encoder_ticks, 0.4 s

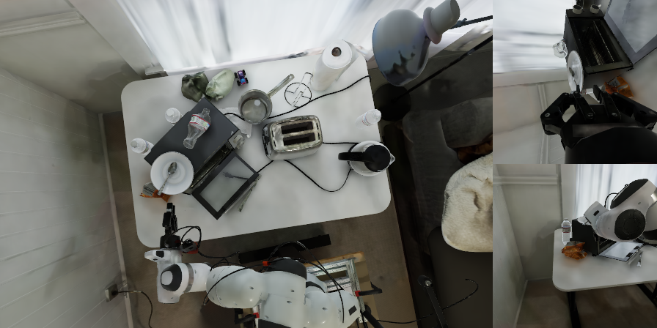R joints 22 32 45 -117 -107 99 46, 479 477 229, 94 -13 -30, -30 4 -95, 35. Camera 502 172 1474, 7 -2 -100, -20 -98 0
2301,2414,2557,711,829,3175,2568,35

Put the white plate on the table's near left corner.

2302,2414,2559,714,836,3167,2570,36
